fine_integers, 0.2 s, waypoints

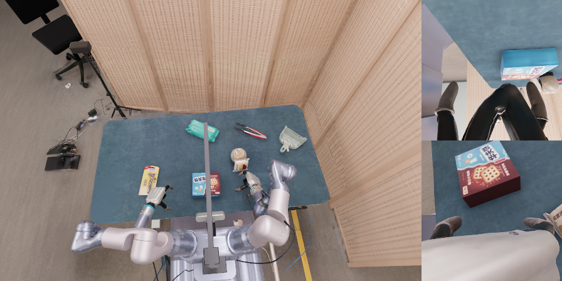R 318 -179 88, 12 79 -60, 92 -31 -22, 88, tips -10 72 137, -20 149 143, -23 82 89, -39 73 79, -55 74 71. L 257 204 111, -4 -79 -61, 100 -9 4, 96, tips 29 66 138, 42 150 141, 34 79 81, 48 76 68, 58 79 49. Camera -107 -15 1403, 48 -2 -88, -8 -100 -2
31821,-17929,8796,-19691,-12520,-7689,8819,-953,7210,13725,-1985,14887,14347,-2288,8155,8871,-3912,7288,7944,-5529,7368,7069,25743,20402,11093,17581,15767,-8258,9600,2938,6577,13815,4192,15041,14133,3412,7919,8122,4789,7568,6791,5772,7860,4937

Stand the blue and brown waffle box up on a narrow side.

27191,-15374,9119,-17651,-14004,-6987,9634,-948,7272,13692,-1992,14819,14357,-2288,8155,8871,-3912,7288,7944,-5529,7369,7069,24999,16570,9687,17687,15462,-9515,9600,2938,6577,13815,4192,15041,14133,3412,7919,8121,4789,7568,6791,5772,7860,4936
